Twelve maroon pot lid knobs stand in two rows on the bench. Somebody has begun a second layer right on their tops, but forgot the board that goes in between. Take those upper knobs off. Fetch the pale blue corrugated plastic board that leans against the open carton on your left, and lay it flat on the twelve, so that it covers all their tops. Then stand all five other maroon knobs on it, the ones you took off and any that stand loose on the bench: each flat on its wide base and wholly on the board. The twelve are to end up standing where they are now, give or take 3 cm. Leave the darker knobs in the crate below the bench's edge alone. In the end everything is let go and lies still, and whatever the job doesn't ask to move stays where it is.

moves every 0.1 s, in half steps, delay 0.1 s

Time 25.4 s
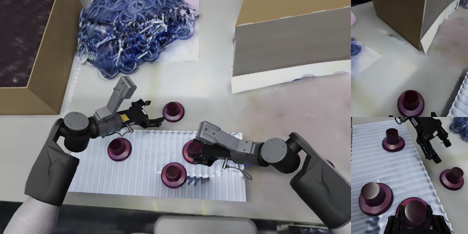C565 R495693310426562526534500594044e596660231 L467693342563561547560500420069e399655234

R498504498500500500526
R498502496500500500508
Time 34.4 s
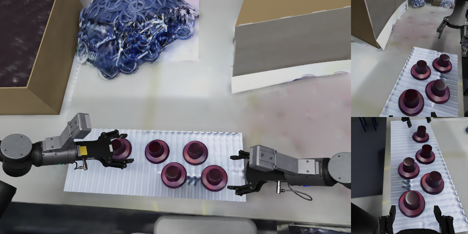C565 R519678288423562514518500598069e619635214 L451677307575562523529500404069e378627213

hold
hold
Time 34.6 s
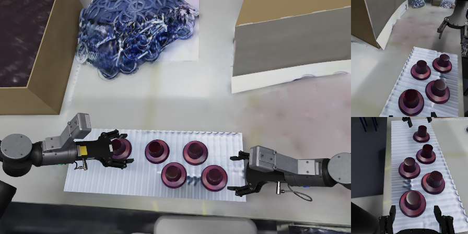C565 R519678288423562514518500598069e619635214 L451677307575562523529500404069e378627213

hold
hold
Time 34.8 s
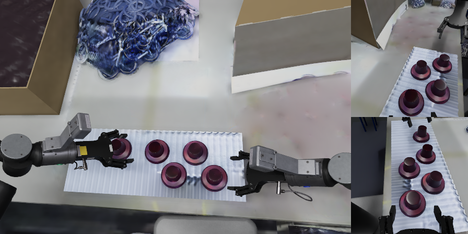C565 R520677288423562514518500598069e619635214 L451677307575562523529500404069e378627213

hold
hold
